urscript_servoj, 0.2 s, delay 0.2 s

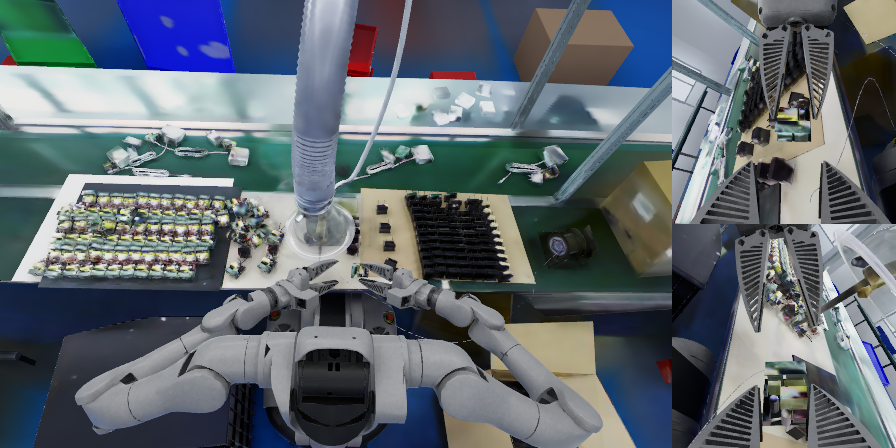R joints -135 -64 15 -127 -10 19 19, 373 -97 92, 51 75 -41, 66 -4 75, 45. L joints 123 64 7 -147 22 11 -17, 365 1 108, 57 -70 -43, -62 -3 -78, 61. Camera -191 9 1245, 54 -1 -84, 1 -100 2
servoj([-2.3617, -1.1098, 0.2694, -2.2250, -0.1770, 0.3242, 0.3350]) # right
rq_move(159) # right
servoj([2.1427, 1.1195, 0.1220, -2.5737, 0.3826, 0.1973, -0.2917]) # left
rq_move(125) # left

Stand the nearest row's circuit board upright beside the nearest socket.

servoj([-2.4345, -1.0201, 0.3070, -2.2254, -0.0657, 0.2765, 0.3282]) # right
rq_move(171) # right
servoj([2.4778, 1.0556, -0.1089, -2.4700, 0.3030, 0.0007, -0.0947]) # left
rq_move(112) # left
